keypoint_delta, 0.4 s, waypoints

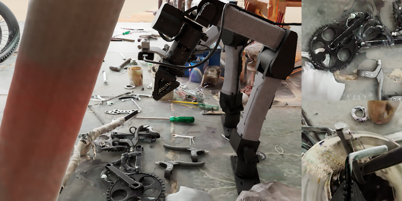R 64 459 1509, -67 59 46, 59 3 81, 5. L 21 297 798, -47 88 4, 10 1 100, 94. Camera 612, 0 38 92, 100 0 0

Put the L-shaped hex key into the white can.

R496491503496487510490485503 L500500500
